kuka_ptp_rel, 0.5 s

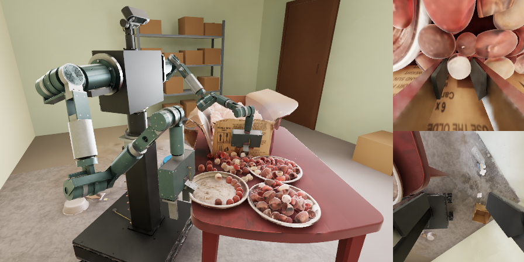R joints -70 72 100 -113 16 132 -3, 438 -429 138, 4 -4 -100, -1 -100 4, 80. L joints -135 -100 147 -53 -27 103 24, 538 198 37, -10 24 -97, -96 -29 2, 30. Camera 672 -925 578, -32 88 -34, 94 34 0

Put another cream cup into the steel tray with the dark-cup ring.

L: PTP_REL {A1 -1.13, A2 -0.35, A3 -0.25, A4 -0.50, A5 -0.63, A6 1.48, A7 -0.23}
L: GRIP(26.6)
